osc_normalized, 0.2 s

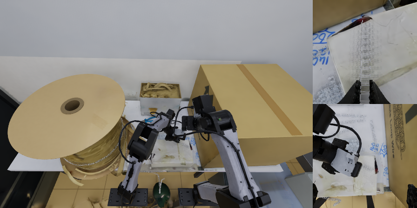R 274 -144 390, 48 -2 -88, -4 -100 0, 94. L 305 -106 128, -27 -57 -77, -91 41 2, 12. Camera -72 57 959, 64 -2 -76, 0 -100 2

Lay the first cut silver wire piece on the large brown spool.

[0.000, 0.000, 0.000, 0.000, 0.000, 0.000, -1.00, -0.008, 0.084, 0.184, -0.009, -0.002, 0.096, 1.00]
